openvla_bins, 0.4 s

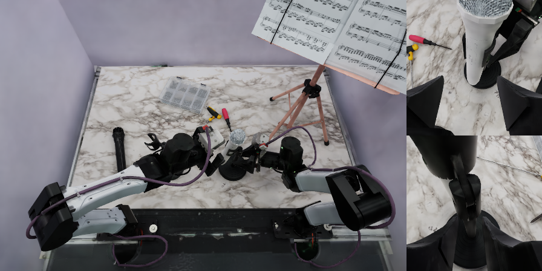R 125 83 953, -94 -16 29, 29 -83 48, 35. L 43 52 853, 78 -27 56, 53 76 -37, 72. Camera 963, 0 -50 -87

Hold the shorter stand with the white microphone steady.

128 129 128 128 128 128 97 128 107 113 132 146 143 219
